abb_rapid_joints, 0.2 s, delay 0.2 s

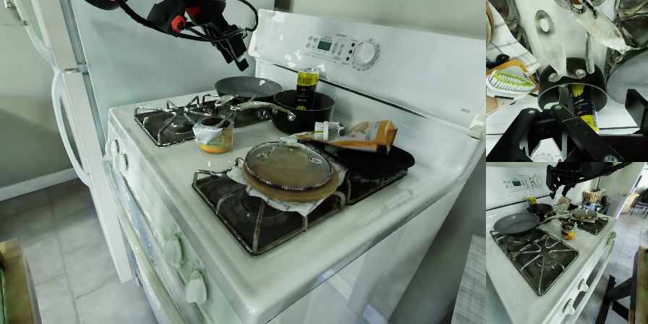R joints 37 -3 -20 -126 -29 151 47, 620 162 199, 54 -6 -84, 16 99 2, 62. Camera 230 -361 348, 53 66 -53, 79 -61 4
MoveAbsJ [37.2,-3.4,-20.3,-126.0,-28.9,151.2,47.4], vmax, fine, tool0;
g_MoveTo 62.2;

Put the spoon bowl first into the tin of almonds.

MoveAbsJ [38.5,1.3,-20.5,-110.5,-8.8,125.1,34.6], vmax, fine, tool0;
